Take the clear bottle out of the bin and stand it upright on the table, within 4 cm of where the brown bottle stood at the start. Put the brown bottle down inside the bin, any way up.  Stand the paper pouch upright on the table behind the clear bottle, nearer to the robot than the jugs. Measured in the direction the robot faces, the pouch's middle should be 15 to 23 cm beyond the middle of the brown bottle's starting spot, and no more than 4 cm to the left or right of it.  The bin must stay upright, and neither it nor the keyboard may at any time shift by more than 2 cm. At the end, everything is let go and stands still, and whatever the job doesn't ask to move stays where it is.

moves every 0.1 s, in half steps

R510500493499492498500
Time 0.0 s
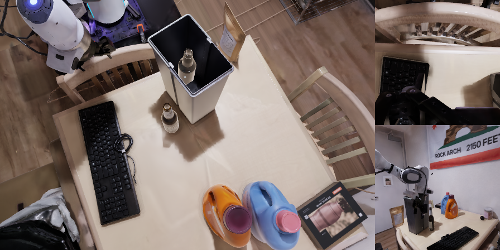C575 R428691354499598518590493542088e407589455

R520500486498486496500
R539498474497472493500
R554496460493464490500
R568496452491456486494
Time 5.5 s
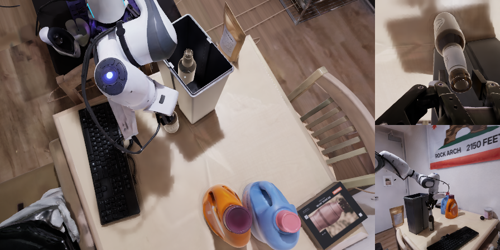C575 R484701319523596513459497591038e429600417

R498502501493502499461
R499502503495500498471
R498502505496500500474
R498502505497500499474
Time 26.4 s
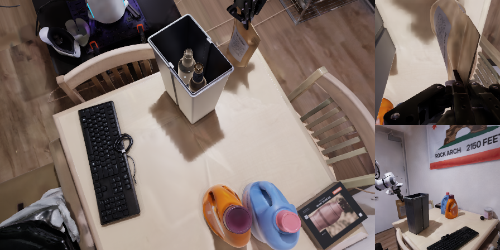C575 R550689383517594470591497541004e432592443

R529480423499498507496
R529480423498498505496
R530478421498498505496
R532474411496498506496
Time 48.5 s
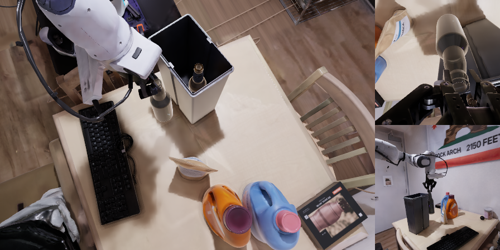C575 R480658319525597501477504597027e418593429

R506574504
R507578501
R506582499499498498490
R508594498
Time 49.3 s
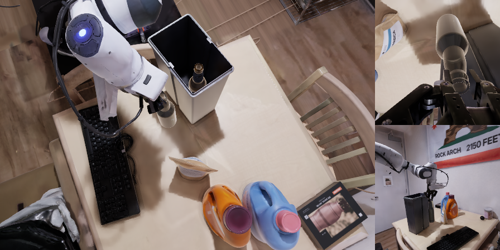C575 R481680318526597504477502597027e418595424

R499578498
R500574500
R499566498
R497562499496498502490
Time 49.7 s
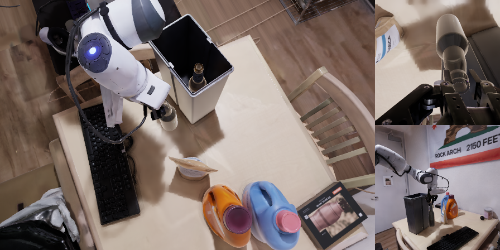C575 R482691317526597505477501597027e418596421

R496558502
R496552502
R496538502
R496532502
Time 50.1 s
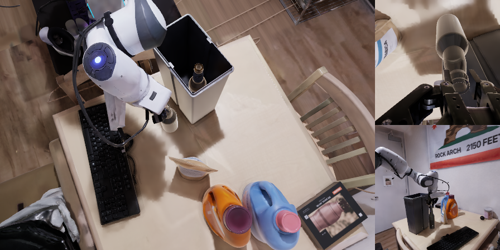C575 R482696317526597506478500597027e418597418

R496528502
R495530504496496502490
R495532504
R495534504496496502490
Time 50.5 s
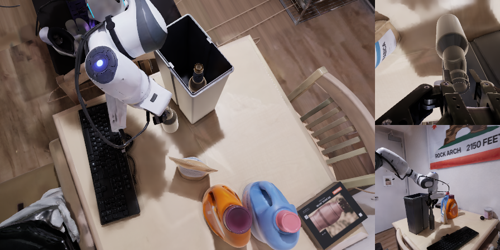C575 R482699317526596506477500597027e418598417

R495532503495496503490
R495526503495496503490
R495520504495496503490
R495514504495496503490
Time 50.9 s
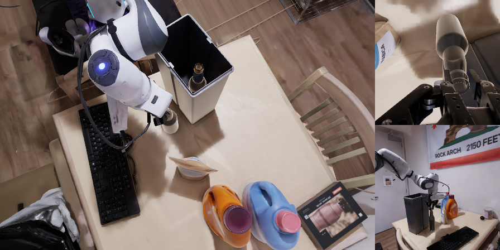C575 R482701317525597506477500597027e418598416

R495512504494498501490
R494512505
R494512505
R493510508
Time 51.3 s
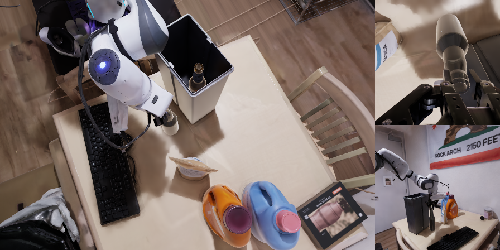C575 R482701316525597505477501597027e419598416

R494510510
R494510510
R495508507500498500527
R495508507502500499527
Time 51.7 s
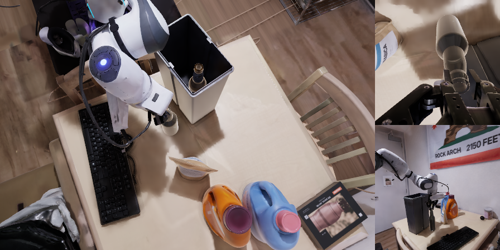C575 R482701317525597504476502597027e419598417

R495508507502500499527
R500504504502500499520
R505496502501500497511
R509492500
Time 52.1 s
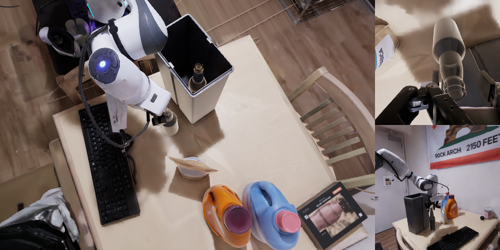C575 R481704318524597505476501597055e419598417

R506492499
R504492498
R504494498
R502496499
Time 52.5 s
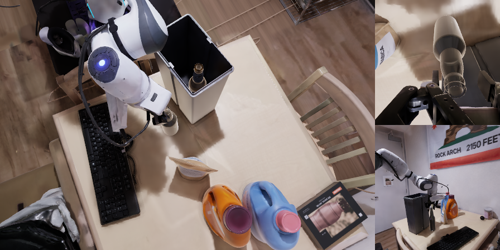C575 R481703318525597504476502597055e419598418

hold
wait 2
R497470499
R492442502
R469408518
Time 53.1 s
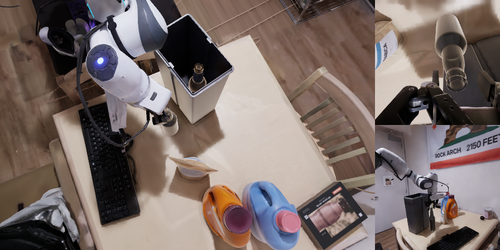C575 R482699317526597504476503597055e419597420

R442384532
R429392541
R426408545
R447448537
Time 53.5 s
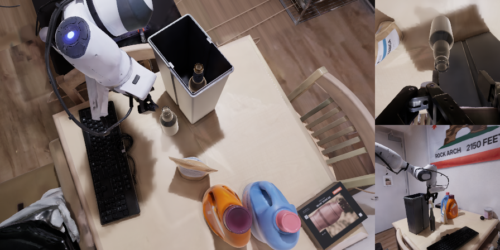C575 R474682320526596503476503597055e418593429

R467482529
R482506522
R488514517
R488514512
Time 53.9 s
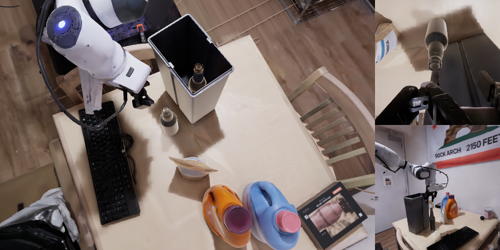C575 R472680323526597503476503597055e418592432

R489510510
R490506507
R494502505
R497500504
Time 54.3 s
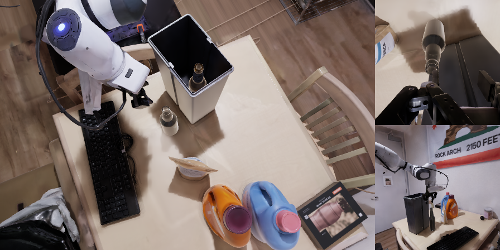C575 R471682323525597505476502597055e417592432

hold
hold
hold
hold
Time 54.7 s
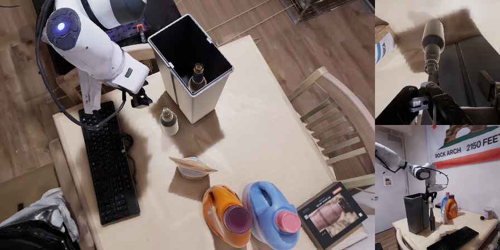C575 R471681324525597505476502597055e417592432

hold
hold
hold
hold
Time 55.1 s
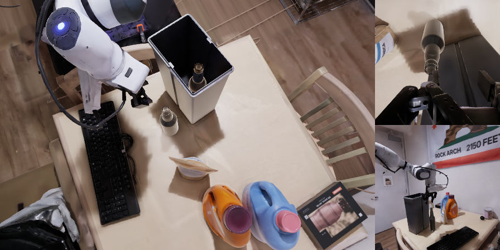C575 R471681324525597505476502597055e418592432

hold
hold
hold
hold
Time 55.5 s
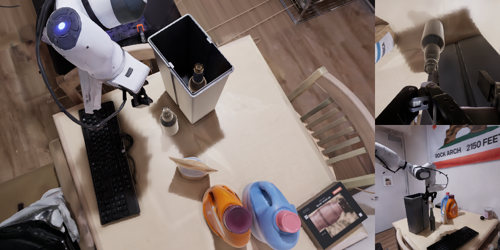C575 R471681324525597505476502597055e418592432

done
